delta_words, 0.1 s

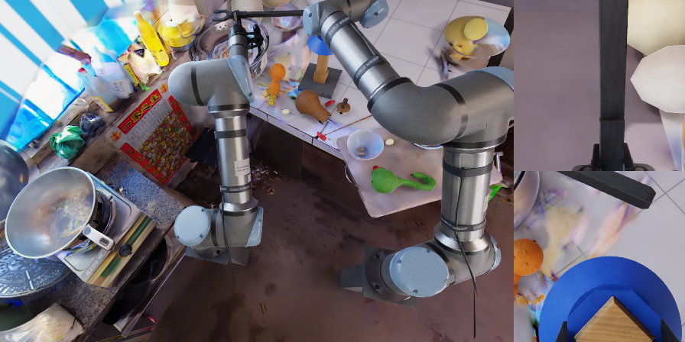R 189 702 884, -13 94 32, 94 0 35, 67. L -163 712 1046, -6 0 100, 1 100 0, 17. Camera 973, -10 91 41, 99 11 0

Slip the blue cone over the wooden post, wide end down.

R right 0 close 34 L right 0 close 17
